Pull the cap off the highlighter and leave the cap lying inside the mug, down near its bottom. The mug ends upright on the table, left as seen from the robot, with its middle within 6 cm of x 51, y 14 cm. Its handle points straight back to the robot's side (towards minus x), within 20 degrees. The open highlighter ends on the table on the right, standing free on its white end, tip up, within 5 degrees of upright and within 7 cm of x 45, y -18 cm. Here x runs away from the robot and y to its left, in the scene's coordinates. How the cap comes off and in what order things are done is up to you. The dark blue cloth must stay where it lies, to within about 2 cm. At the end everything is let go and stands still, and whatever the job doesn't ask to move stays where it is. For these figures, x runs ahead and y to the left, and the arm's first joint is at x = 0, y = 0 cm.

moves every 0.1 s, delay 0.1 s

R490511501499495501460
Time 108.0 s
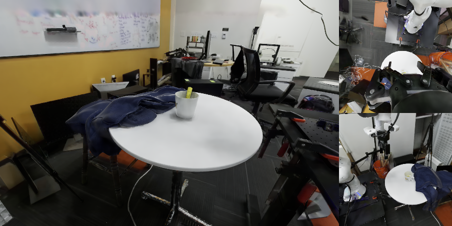C525 R585453390521598501481505402088e674393334

R479522501498491501460
R470532502497487502460
R465539501497484502460
R464541500496483502465
R464540500495483502475
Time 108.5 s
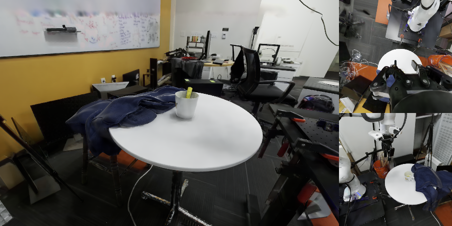C525 R576463391520598502495503400046e669391336

R464539500495483502485
R464538501495483503494
R464538500495484503500
R465538500495484503500
R465538500495483503500
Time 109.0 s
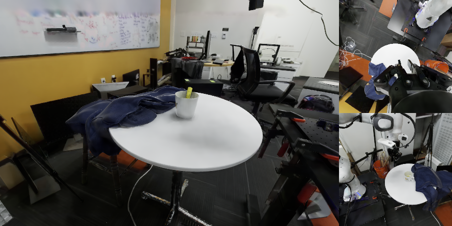C525 R563476392518598502515499401030e658390341

R465538500496483503500
R464538500496483503500
R464538500496484503500
R463537501495484503500
R463536502495484503500
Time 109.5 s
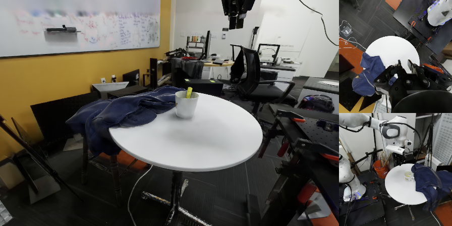C525 R551491391515599501535496406030e646390345

R461535503495483503500
R460534504496483502500
R459534504496483502500
R459535504496484502500
R459535504496484503500
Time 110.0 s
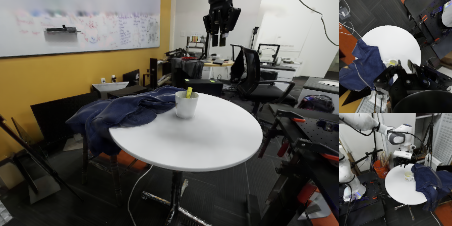C525 R539504392514599499553492416030e632392348

R459536504496484503500
R458536504496483503500
R458535503496483502500
R457536503497483502500
R457536503497484503500
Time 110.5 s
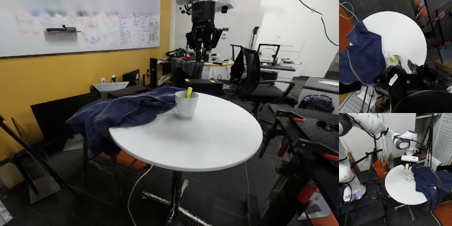C525 R527517393512599498569490429030e617398351

R459535503496485503500
R468526503497488502500
R472521504497490502500
R475517504497491503500
R477515503497492503500
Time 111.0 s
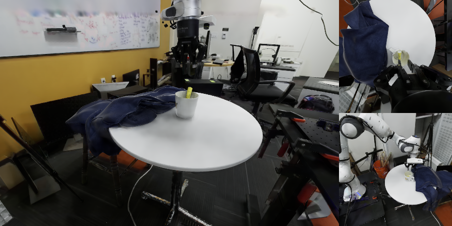C525 R517528393512599497580489440030e606404353

R479514503497493503500
R482512502498494502500
R484510502498495502500
R485509501498496502500
R486508501498496502500
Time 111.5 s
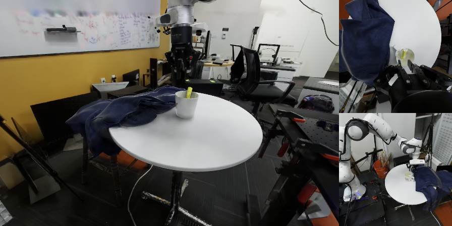C525 R513532393511599496584488446030e601408355

R486508501498496503500
R487507501498496503500
R489505501498497502500
R491503501498498502500
R493501500
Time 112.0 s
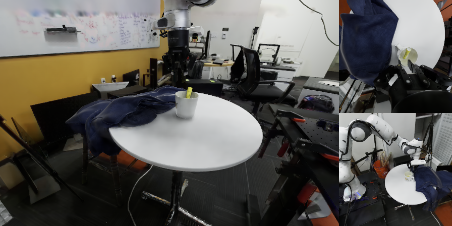C525 R510535394511599496586489449030e599410355

R494500500
R495500499
R495500499
R496500499
R497501500
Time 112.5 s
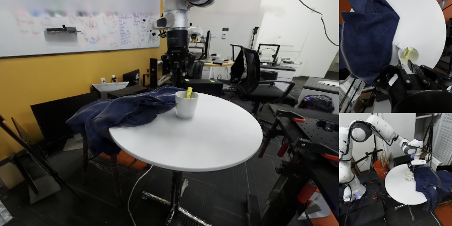C525 R509535393510599495586489450030e599410356

hold
hold
hold
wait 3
R500514501
R499525502
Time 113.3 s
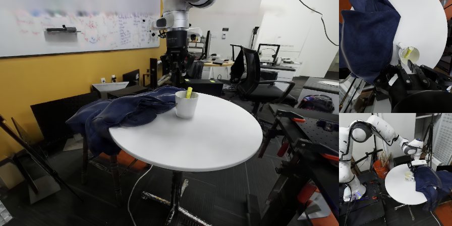C525 R509535393509599495586489450030e598411357

R500533502
R500533502
R500529501
R500522501
R500516500
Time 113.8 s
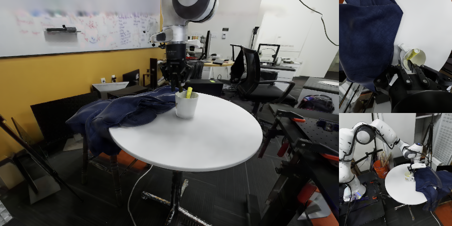C525 R509547394509599495586489450030e594415358

R500512500
R500510500
R500510500
R500510499
R501510499
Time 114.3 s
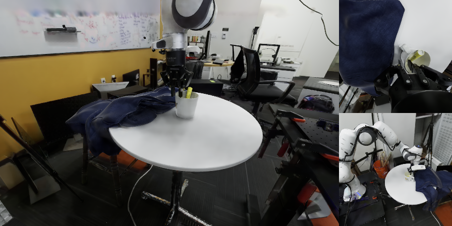C525 R509551394509599495586489450030e592418359

R501508499
R500505500
R500502500
hold
hold
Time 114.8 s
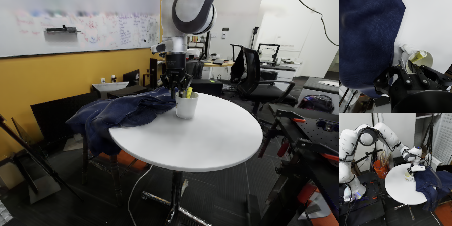C525 R509553394509599495586489450030e592418359

R500500500500500500470
R501500500500500500470
R501500500500500500473
R501500500500500500483
R501500500500500500493
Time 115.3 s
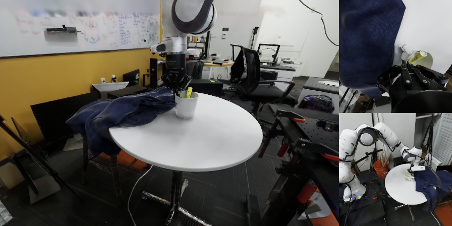C525 R509553394509599495586489450005e592418359

R501500499500500500495
R501500499500500500495
R501500499500500500495
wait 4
R502489498500504500495
R502478496500507500495
R504473492500515500495
R507469489500522500495
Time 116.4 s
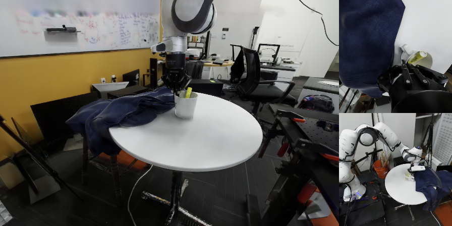C525 R508552394508599494584490447005e592418358

R512470485500527499495
R515474482500530498495
R518479482500531498495
R518483482501531498495
R518486482501531498495
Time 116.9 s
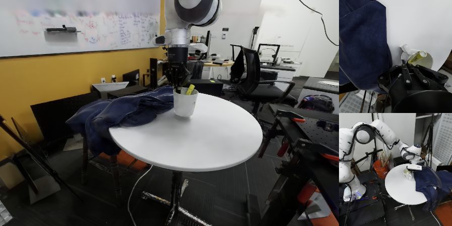C525 R510547389506599490561489422005e596414356

R517487482502531499495
R517488481502531499495
R517487481502531499495
R517487480501531500495
R517486480501531500495
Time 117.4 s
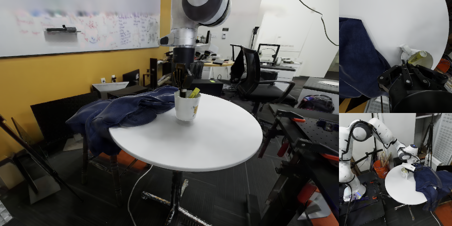C525 R514547382504599489529488405005e598410352

R517486479501531500495
R517486479501531500495
R516486477501531500495
R516486476501531500495
R516486475501531500495
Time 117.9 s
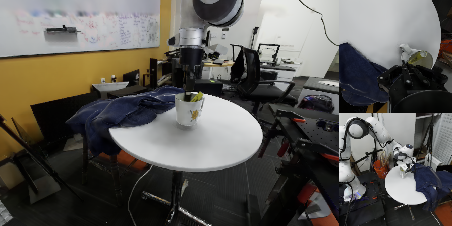C525 R518547375500599489493489401005e602406348

R516486474501531500495
R516486474501532500495
R515486473501532501495
R515486472501531501495
R514486472500531501495
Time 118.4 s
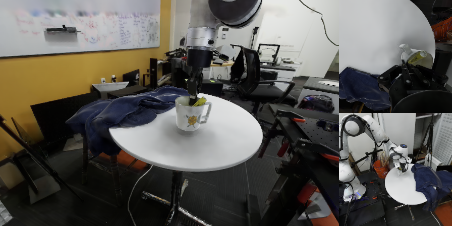C525 R522547366497599491458490410005e606403344

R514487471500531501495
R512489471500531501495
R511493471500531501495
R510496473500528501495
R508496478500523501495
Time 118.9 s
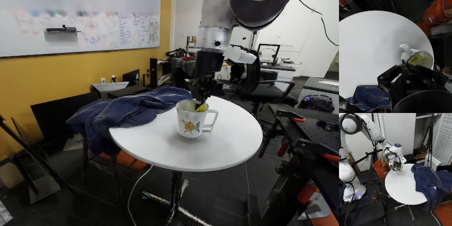C525 R526549356494600493429491431005e608401339

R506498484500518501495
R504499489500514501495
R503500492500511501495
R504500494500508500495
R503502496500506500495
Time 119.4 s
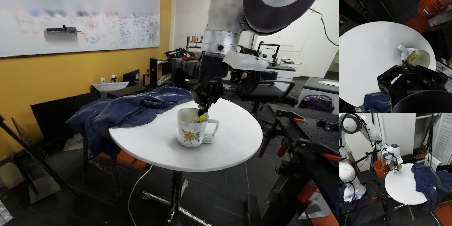C525 R528550351492599494419490443005e609401337

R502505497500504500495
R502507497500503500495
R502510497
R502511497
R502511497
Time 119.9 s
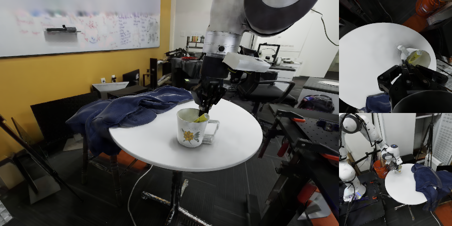C525 R527550351490599494417489445005e609401336

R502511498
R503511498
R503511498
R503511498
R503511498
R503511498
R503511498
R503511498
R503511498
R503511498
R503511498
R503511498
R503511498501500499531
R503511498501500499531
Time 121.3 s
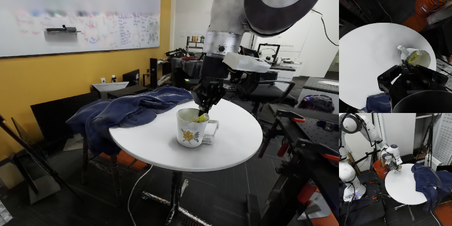C525 R527550351490599494417488446007e608401336

R503510498501500498529
R501507499500500499520
R499502499500500500510
R497498499
R497496499
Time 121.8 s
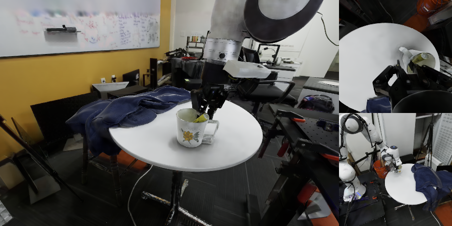C525 R529554351492599495417490445037e606403336

R497496500
R498497500
R499497499
R500498499
hold
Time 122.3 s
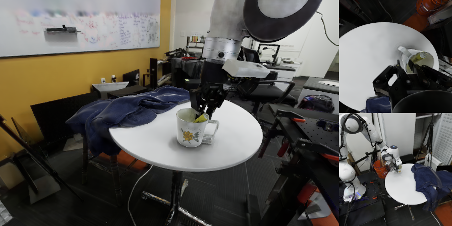C525 R528553351491599495417489445036e608402336

hold
R502484500
R504469501
R505455501
R508446501
R510459500502478500500
R513475499504455501500
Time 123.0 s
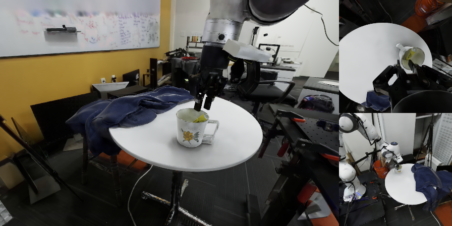C525 R526540352490599494420488441036e614398337

R514491499506436502500
R513500501508427502500
R511502502509422503500
R509501503509423503500
R508500503506443502500
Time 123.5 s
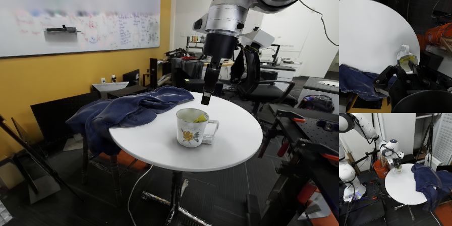C525 R527538351491599493502493400036e619396339

R507500503506442503500
R507499503507436503500
R506499502508427504500
R506499502508423504500
R506498503508421504500
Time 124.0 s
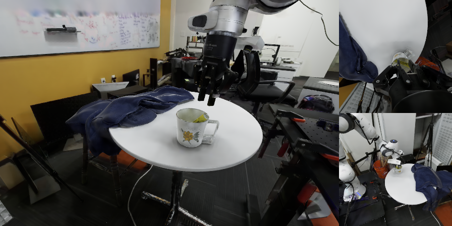C525 R528538350491599493569501428036e618396341

R506498503509420504500
R506498503509421504500
R506498503507442503500
R506498502506442503500
R506498502507437503500
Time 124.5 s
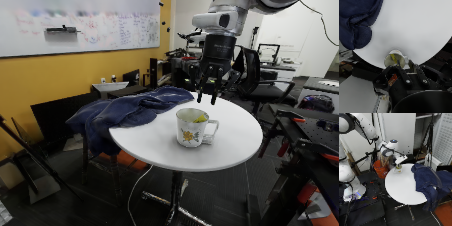C525 R528538351491599493599510508036e619396342

R506499502508428504500
R498497500500445497500
R490495497493466490500
R481493496489483485500
R473495496489491484500
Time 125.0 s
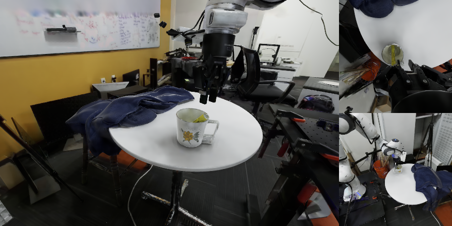C525 R528536349501599488576507564036e617397344

R473501496489495485500
R479507497492497489500
R482510497493499491500
R485509497494499492500
R486506497494499492500
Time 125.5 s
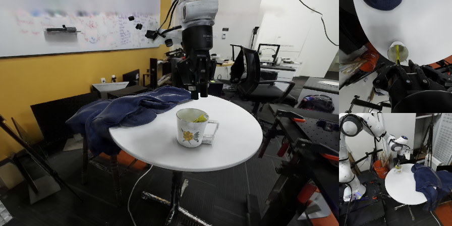C525 R522534348515597479574503567036e609402347

R486504498494499492500
R486504498494499492500e477519517
R486505499494499492500e477521518
R489506501496500494500
R492507504499500495500
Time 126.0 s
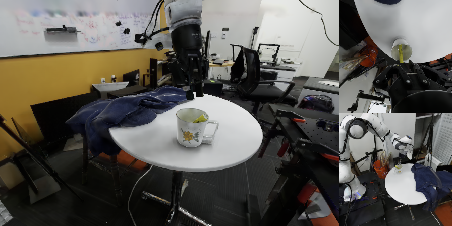C525 R518533346523593472573502568036e603405350

R495508505500500497500
R498507504501500497500
R499506504
R500506505
R500505505
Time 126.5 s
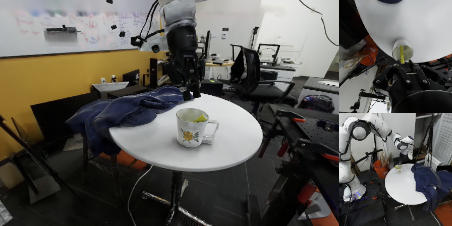C525 R517534346525593471573502568036e601408351

R499504503
R499503502
R500501500
hold
hold
